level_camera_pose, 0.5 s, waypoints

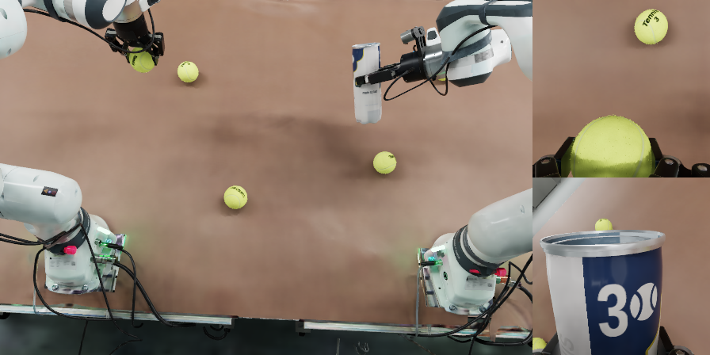R 284 897 700, -80 58 17, 53 54 65, 74. L -317 853 719, -4 100 2, 100 4 -5, 63. Camera 1124, 1 91 40, 100 -2 0
R571724425420558517553554565074 L421713430496600502600504495063

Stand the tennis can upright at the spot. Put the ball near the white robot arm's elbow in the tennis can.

R521726430405530493501528596035 L453705428500600500600500496024
